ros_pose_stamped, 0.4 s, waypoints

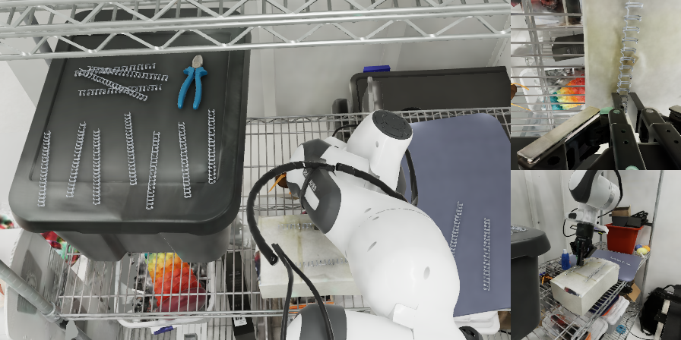R 670 -63 125, -3 29 -96, -100 -5 1, 12. Camera 149 -4 1150, 54 7 -84, 4 -100 -6
pose: {position: {x: 0.6703, y: -0.0633, z: 0.1253}, orientation: {x: -0.717, y: 0.681, z: 0.111, w: 0.095}}
gripper: {position: 0.0119}

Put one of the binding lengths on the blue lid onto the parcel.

pose: {position: {x: 0.6698, y: -0.0627, z: 0.1253}, orientation: {x: -0.720, y: 0.679, z: 0.108, w: 0.098}}
gripper: {position: 0.0000}
